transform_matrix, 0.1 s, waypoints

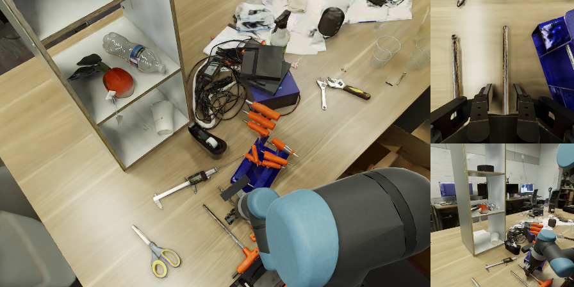R 398 -1 25, 28 0 -96, -2 -100 0, 30. Camera 214 228 1048, 36 -28 -89, -64 -76 -2
matrix: 0.961 -0.020 0.275 0.398 -0.020 -1.000 -0.004 -0.001 0.275 -0.001 -0.961 0.025; gripper: 0.030

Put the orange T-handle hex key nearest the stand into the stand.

matrix: 0.961 -0.020 0.276 0.399 -0.020 -1.000 -0.004 -0.001 0.276 -0.002 -0.961 0.025; gripper: 0.000
